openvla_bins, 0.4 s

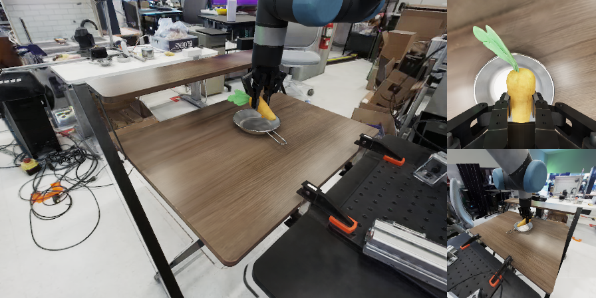R 105 -131 662, -4 82 57, 89 -23 39, 24. Camera 339, 4 -82 -58

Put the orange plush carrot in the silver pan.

129 128 128 128 128 128 1
